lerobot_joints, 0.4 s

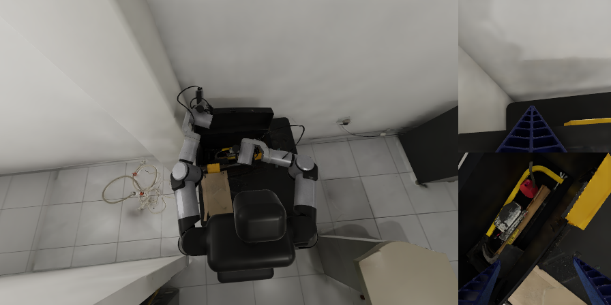R joints -84 -36 62 -93 -65 93 32, 435 -54 252, 29 -9 -95, -73 -67 -16, 94. L joints -94 31 -43 -30 51 58 71, 724 165 397, 74 -4 -67, -5 -100 0, 0. Camera 49 56 1369, 35 -1 -94, -9 -100 -2
{"right_j1.pos": -84.5, "right_j2.pos": -36.5, "right_j3.pos": 62.1, "right_j4.pos": -93.4, "right_j5.pos": -65.4, "right_j6.pos": 93.0, "right_j7.pos": 31.8, "right_grip.pos": 91, "left_j1.pos": -94.3, "left_j2.pos": 30.8, "left_j3.pos": -42.8, "left_j4.pos": -30.1, "left_j5.pos": 51.4, "left_j6.pos": 57.7, "left_j7.pos": 70.7, "left_grip.pos": 0}

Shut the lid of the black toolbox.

{"right_j1.pos": -80.9, "right_j2.pos": -41.9, "right_j3.pos": 61.9, "right_j4.pos": -112.0, "right_j5.pos": -65.7, "right_j6.pos": 97.2, "right_j7.pos": 42.7, "right_grip.pos": 92, "left_j1.pos": -93.6, "left_j2.pos": 32.0, "left_j3.pos": -43.1, "left_j4.pos": -33.4, "left_j5.pos": 51.3, "left_j6.pos": 59.6, "left_j7.pos": 69.1, "left_grip.pos": 0}
